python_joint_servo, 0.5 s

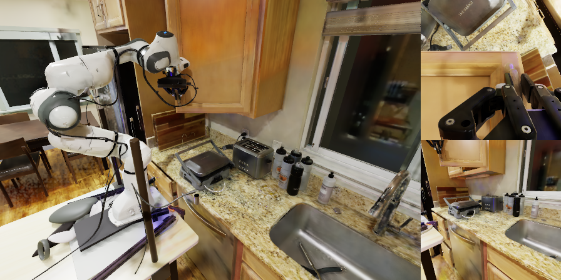R joints 9 -57 -5 -139 16 105 -43, 326 92 834, 32 36 -87, -74 67 0, 15. Camera -226 -831 1089, 58 69 -44, 76 -65 0
arm.servo_j([0.159, -0.997, -0.086, -2.425, 0.280, 1.827, -0.754])
arm.gripper.move(0.015)

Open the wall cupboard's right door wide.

arm.servo_j([0.203, -1.070, -0.291, -2.399, 0.191, 1.654, -1.011])
arm.gripper.move(0.000)
